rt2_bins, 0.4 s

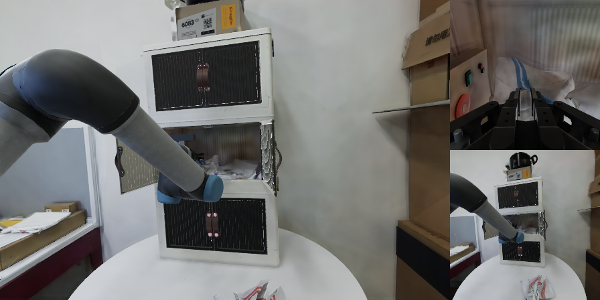R 856 105 384, 95 25 -19, 25 -97 0, 12. Camera 30 -384 487, 92 38 -8, 38 -92 -5

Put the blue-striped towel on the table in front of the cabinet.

0 110 117 160 133 110 128 254
